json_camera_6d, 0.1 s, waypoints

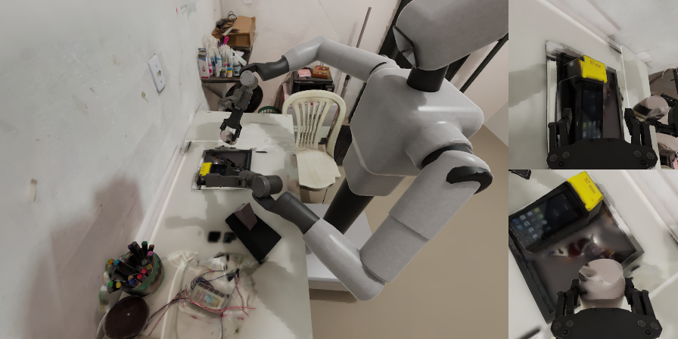R -122 -155 944, -41 87 27, -83 -48 29, 60. L -124 10 807, -63 -15 76, 8 -99 -13, 72. Camera 721, 0 -65 -76
{"right": {"position": [-0.122, -0.155, 0.944], "rotation": [-0.384, 0.106, -0.917, -0.829, -0.476, 0.292], "gripper": 0.060}, "left": {"position": [-0.124, 0.010, 0.807], "rotation": [-0.774, 0.020, -0.633, 0.077, -0.989, -0.125], "gripper": 0.072}}

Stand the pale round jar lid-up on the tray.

{"right": {"position": [-0.134, -0.146, 0.937], "rotation": [-0.360, -0.007, -0.933, -0.809, -0.495, 0.316], "gripper": 0.018}, "left": {"position": [-0.124, 0.010, 0.808], "rotation": [-0.771, 0.027, -0.636, 0.079, -0.987, -0.138], "gripper": 0.072}}
